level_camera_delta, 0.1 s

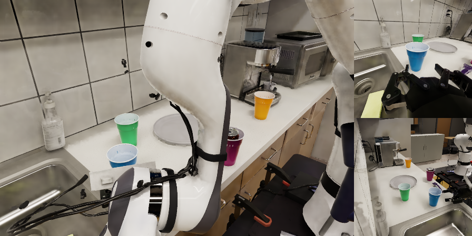R -132 452 512, -24 27 93, 97 -3 26, 86. Camera 654, 0 46 89, 100 0 0

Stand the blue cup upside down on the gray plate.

R493501497500496503501
